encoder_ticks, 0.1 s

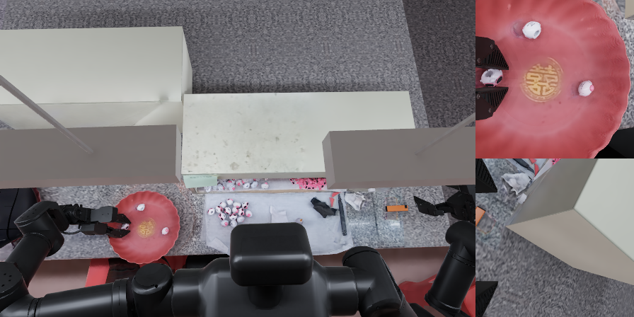R joints 32 -32 -62 -123 12 47 96, 270 -557 178, 49 27 -83, 49 -87 1, 108. L joints 131 78 88 -98 16 -21 -48, 205 445 20, -2 -39 -92, -100 4 0, 23. Camera 50 54 1283, 30 -1 -95, -4 -100 0
2408,1686,1337,649,2182,2582,3135,108,3535,2932,3050,931,2228,1810,1501,23

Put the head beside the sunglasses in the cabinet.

2408,1686,1337,649,2182,2582,3135,103,3526,2891,3072,881,2250,1826,1472,13
